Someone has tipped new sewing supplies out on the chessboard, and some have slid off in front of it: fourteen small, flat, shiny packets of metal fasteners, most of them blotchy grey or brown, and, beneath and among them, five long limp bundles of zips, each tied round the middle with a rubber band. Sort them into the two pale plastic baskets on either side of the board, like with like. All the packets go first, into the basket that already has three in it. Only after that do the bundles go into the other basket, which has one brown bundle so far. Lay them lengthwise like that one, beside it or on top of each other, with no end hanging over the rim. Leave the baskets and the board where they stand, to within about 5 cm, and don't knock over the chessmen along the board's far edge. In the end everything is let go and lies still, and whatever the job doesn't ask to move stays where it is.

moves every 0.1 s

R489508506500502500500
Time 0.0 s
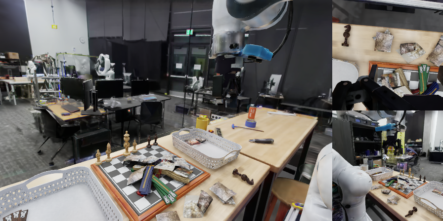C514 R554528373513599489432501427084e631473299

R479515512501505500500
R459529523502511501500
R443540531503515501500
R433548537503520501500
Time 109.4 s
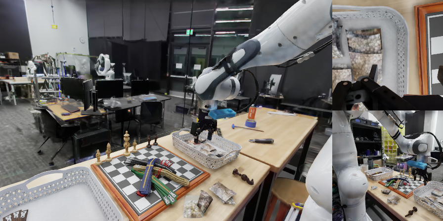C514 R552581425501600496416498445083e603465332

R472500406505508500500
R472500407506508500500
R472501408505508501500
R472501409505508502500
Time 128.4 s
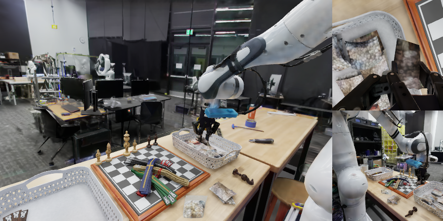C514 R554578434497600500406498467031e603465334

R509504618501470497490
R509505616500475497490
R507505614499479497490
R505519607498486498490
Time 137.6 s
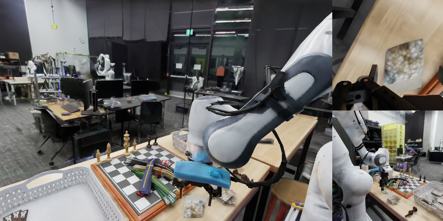C514 R534603360501600499404502527084e612466310

R502530504
R502523504
R503518504
R503512504
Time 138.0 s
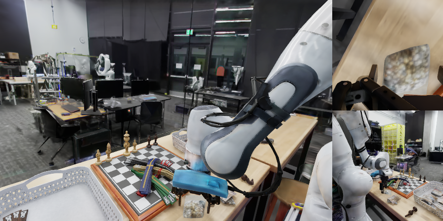C514 R534609360502600498404502527084e606465315

R503508505
R503504505503500501500
R504503505503500501500
R504502505503500501460
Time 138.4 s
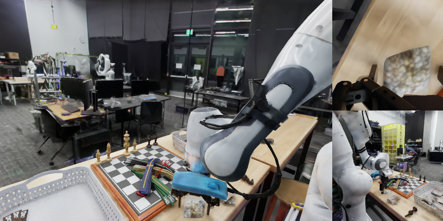C514 R534610360502600498404502527082e604465316

R504502506503500501460
R504502505502500501460
R505502503502500500460
R509502500501500499460
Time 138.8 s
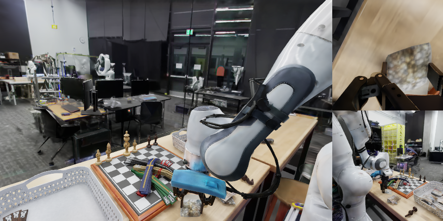C514 R532609361500600500404500527056e605465316

R510504499500499499460
R510504499500499499460
R510504499500499499460
R510504499500499499460
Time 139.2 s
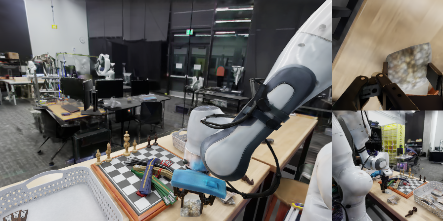C514 R532609361500600500404500528054e606465315

R510504499
R510504499
R510504499
R510504499
R510504499
R510504499
R510504499
R510504499
R510504499
R510504499
R510504499
R510504499
R510504499
R510504499
R510489499
R510473499
R511446503500497499490
R510420510501495500490
R515414532501488501490
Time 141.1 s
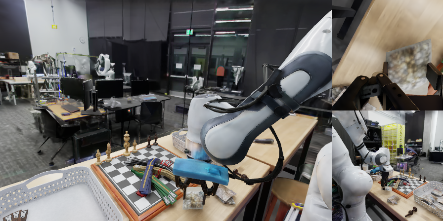C514 R534598363501600499403502526054e613467308

R524419551502482501490
R534445570501477501490
R539469581500475500490
R540488587498472498490
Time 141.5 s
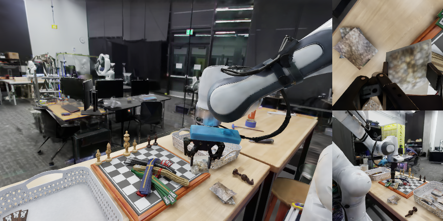C514 R541580383498600503400498506054e621469304

R538497589497470497490
R534501591497469497490
R532503595498469498490
R531504598499469498490
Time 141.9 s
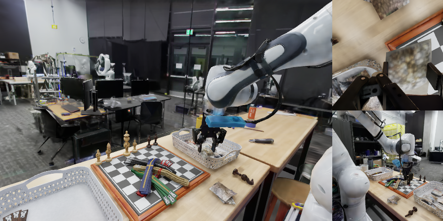C514 R552579408498600501403498477054e614466316

R531504599499469498490
R532504600499471497490
R532503601500472497490
R533505601500477497490
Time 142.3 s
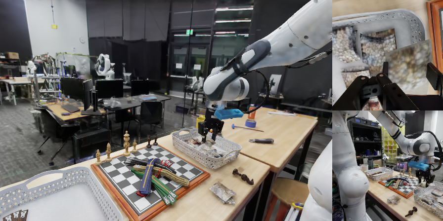C514 R562580436498600502412499452054e605465334

R532506600499480498490
R529519592498487498490
R526532584497491498490
R518545560497494498490
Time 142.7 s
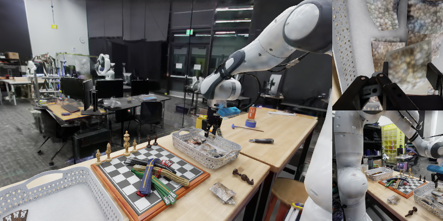C514 R572587463499600501418500442054e595470354

R510553540498496498490
R504546524499497499490
R501535515500497500490
R500517510501497500518
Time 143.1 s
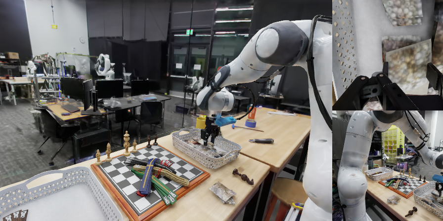C514 R573601466501600499419500442054e589476365

R500503509501497501518
R499496508502497501518
R499494507502497501512
R499494506
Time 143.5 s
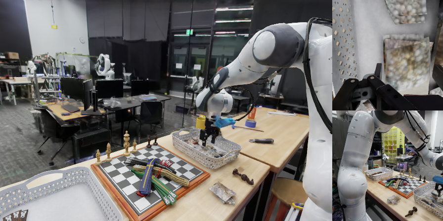C514 R573602467501600499419500441072e589477366

R500495505
R500496504
R500497502
R501498501
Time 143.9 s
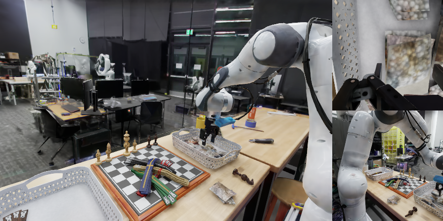C514 R572601469500600500420501440072e589477366

hold
hold
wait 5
R500484499
R500468498
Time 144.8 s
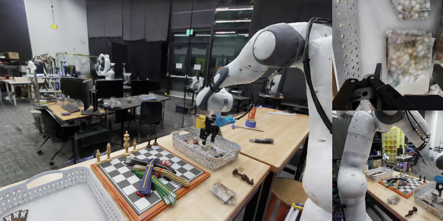C514 R572599469500600501420501440072e589476365

R497449479499500500512
R496436458497500499512
R494446430495500497509
R491462406495500496500
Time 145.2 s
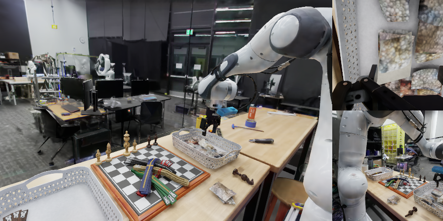C514 R570584462500600500421500439084e595471355

R489482390494500495500
R489495383494499495500
R490500383494499494500
R492501385494499494500
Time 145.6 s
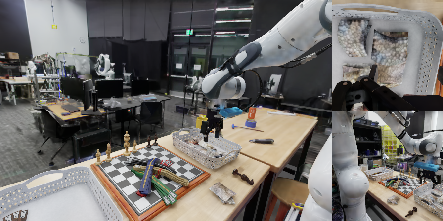C514 R565581432503600493423498437084e605465336

R493500387495499494500
R494500389496499494500
R496505396497499495500
R498510402498500495500
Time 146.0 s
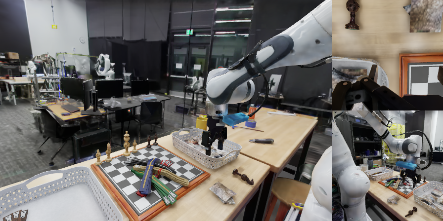C514 R560582402508599488424498435084e614465319

R501516423499501496500
R502521441499502497500
R503516464
R502510480
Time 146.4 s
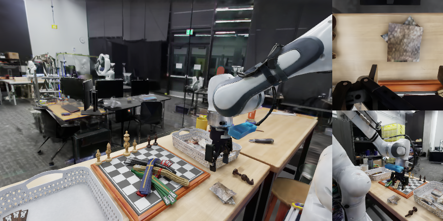C514 R561587385511598486425499434084e621467311

R500505491
R498502495
R498501496
R498501496
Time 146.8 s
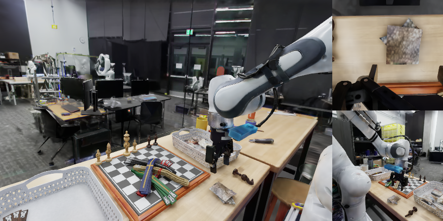C514 R561588385511598486424499435084e621467310

R499501496
R499501496
R500501498
hold
